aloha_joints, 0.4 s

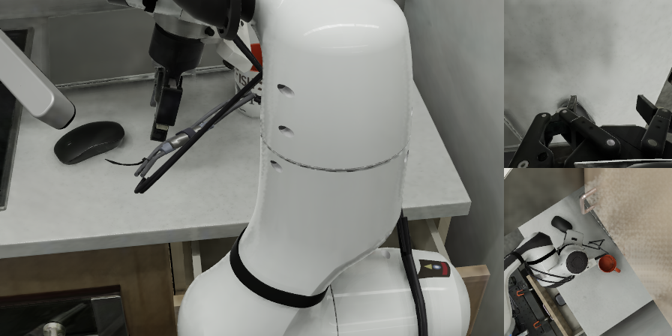R joints 2 8 9 -128 22 132 -93, 509 163 257, -8 29 -95, -100 -1 8, 83. Camera -404 100 990, 74 -7 -67, -9 -100 0
[0.043, 0.132, 0.161, -2.226, 0.393, 2.297, -1.631, 1.00]

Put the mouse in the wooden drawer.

[0.061, 0.250, 0.194, -2.073, 0.355, 2.251, -1.729, 1.00]
